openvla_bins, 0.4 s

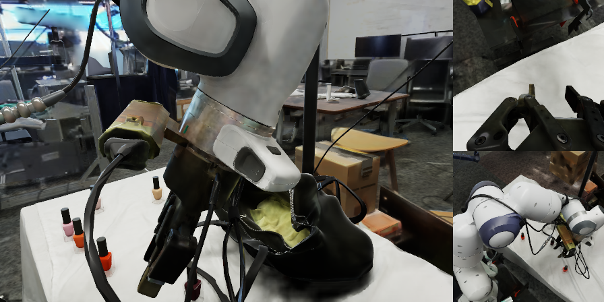R -88 141 371, -45 86 23, -11 -31 94, 50. Camera 421, -4 -95 -31

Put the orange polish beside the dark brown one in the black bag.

154 150 115 125 137 141 149
